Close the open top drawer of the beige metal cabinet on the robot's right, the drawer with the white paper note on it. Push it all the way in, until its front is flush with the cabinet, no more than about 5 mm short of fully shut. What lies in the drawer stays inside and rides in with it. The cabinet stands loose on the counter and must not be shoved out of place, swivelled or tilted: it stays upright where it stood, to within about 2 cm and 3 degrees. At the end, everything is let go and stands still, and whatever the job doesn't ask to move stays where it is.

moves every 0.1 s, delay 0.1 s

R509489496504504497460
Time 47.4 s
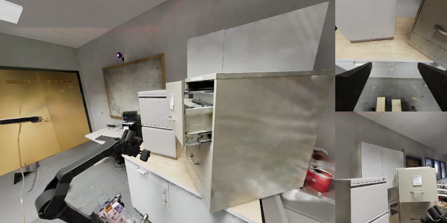C513 R460608412543563564584498446085

R517478492509509494460
R527465487513514490460
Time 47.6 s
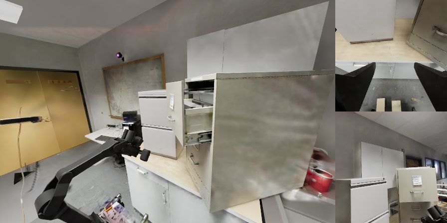C513 R462605411546560565582498443061

R531460485515516488460
R533457483515517486471
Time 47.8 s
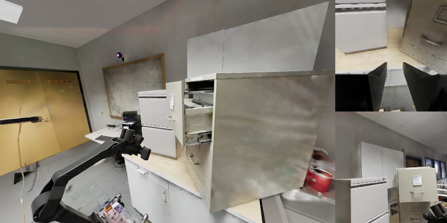C513 R467598409557550565576498435023

R533456483514517486484
R533457483513517485500
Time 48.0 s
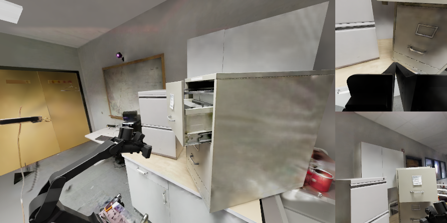C513 R474589405569538562567498426000

R533456482513517484500
R531460484511516484500
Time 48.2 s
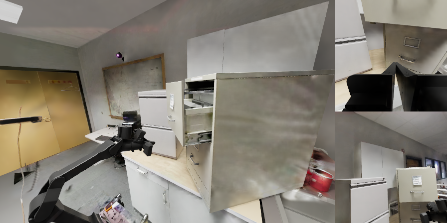C513 R481581402579524556558498418000

R529462484509515485500
R522470488506512488500
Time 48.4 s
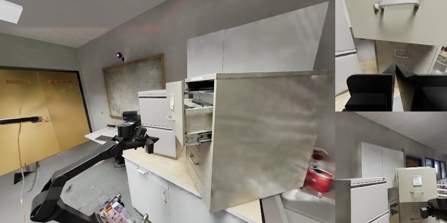C513 R487573399587511548548498412000

R516476491505509490500
R509488495503504495500
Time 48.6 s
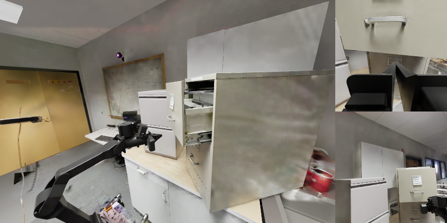C513 R492567397591502541541498409000

R503496498
hold
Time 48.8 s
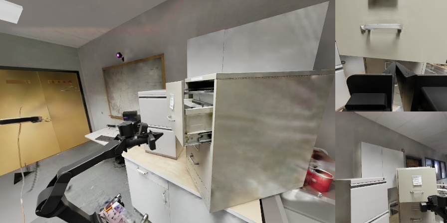C513 R493565396592499538538498408000

hold
hold
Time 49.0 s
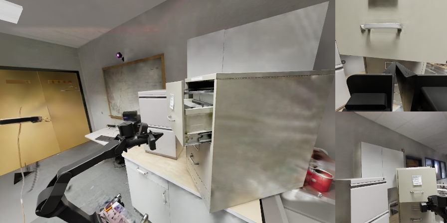C513 R493565396592499539539498408000

hold
R509495498500502499500
R518490494500505499500
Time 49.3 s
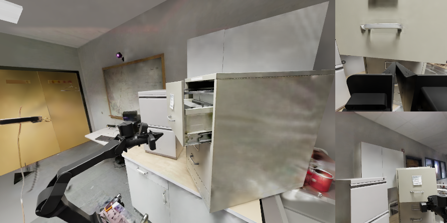C513 R494565396592499538538498408000

R527487493501507498500
R531487495501507497500
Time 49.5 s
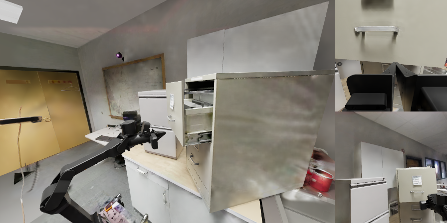C513 R498563395594498535535499406000

R526490498501505497500
R520495500500504498500
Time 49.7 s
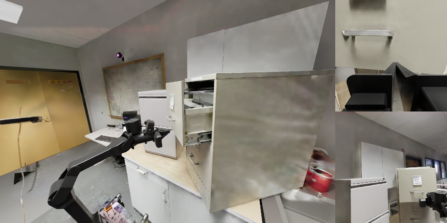C513 R504561394595496531531498405000

R514498501
R512499501500502499500
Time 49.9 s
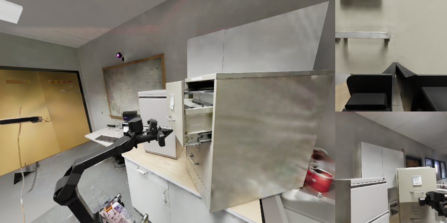C513 R508560394596495529529498404000

R511498502
R511499502501501499500
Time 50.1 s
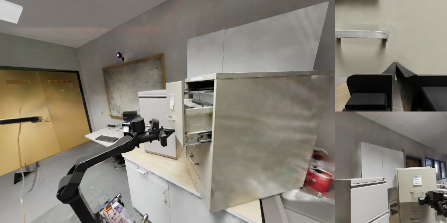C513 R511560394596494527527498404000

R514499503501502498500
R520500504501503498500
